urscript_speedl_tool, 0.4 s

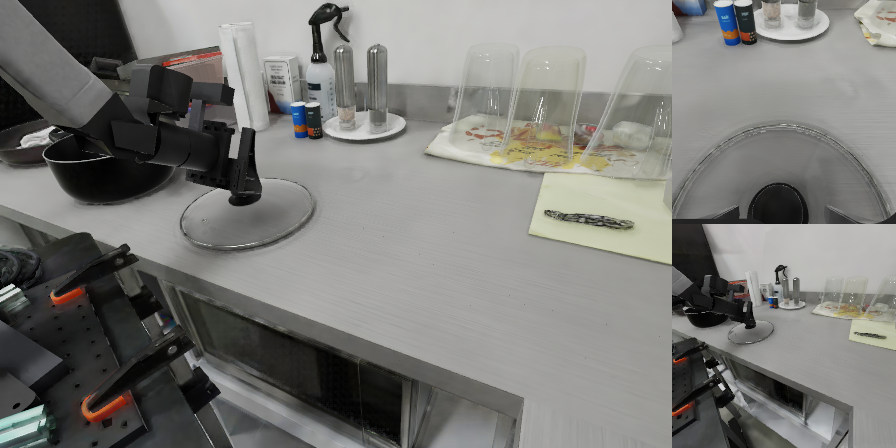R -193 293 589, 40 52 75, 88 0 -47, 74. Camera 355, -4 55 84, 100 8 0

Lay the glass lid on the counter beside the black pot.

speedl(in_tool([0.049, 0.000, -0.132, 0.01, -0.01, 0.01]), a=5)
rq_move(0)
